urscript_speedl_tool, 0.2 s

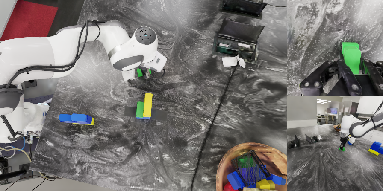R 0 945 342, -2 100 0, -25 0 97, 31. Camera 961, 0 97 23, 100 0 0

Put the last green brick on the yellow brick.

speedl(in_tool([0.001, 0.001, 0.001, 0.02, 0.01, 0.00]), a=5)
rq_move(217)
